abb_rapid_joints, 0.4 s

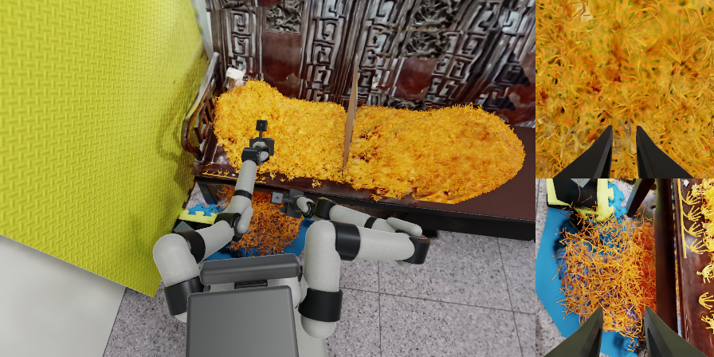R joints -21 71 -55 -128 10 20 -18, 371 -101 92, 35 55 -76, 94 -23 26, 32. L joints -16 -30 -3 -64 -14 43 -3, 654 -67 114, 69 -29 -66, -27 -95 13, 19. Camera -135 -32 1227, 48 -2 -88, -7 -100 -2
T_ROB_R: MoveAbsJ [-20.8,71.0,-54.7,-128.2,10.4,20.4,-17.9], vmax, fine, tool0;
T_ROB_R: g_MoveTo 32.4;
T_ROB_L: MoveAbsJ [-16.3,-29.6,-3.2,-63.7,-14.3,42.6,-2.7], vmax, fine, tool0;
T_ROB_L: g_MoveTo 18.7;

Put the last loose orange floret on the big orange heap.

T_ROB_R: g_MoveTo 34.0;
T_ROB_L: MoveAbsJ [-20.5,-29.2,-2.9,-55.5,-11.3,36.4,-1.2], vmax, fine, tool0;
T_ROB_L: g_MoveTo 0.0;
